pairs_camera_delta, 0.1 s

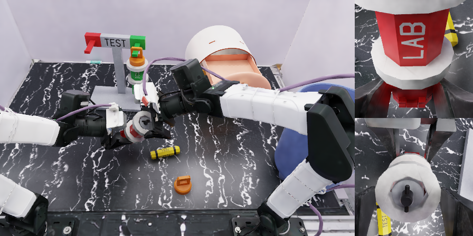R -92 12 728, -89 28 35, -16 -92 35, 72. L -149 49 802, 88 9 47, 10 92 -38, 46. Camera 708, 6 -69 -72

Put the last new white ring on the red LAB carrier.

R: grip=-41 | L: position x=+0 y=+0 z=+0 rotation rx=+0.0 ry=+0.1 rz=+0.1 grip=-46
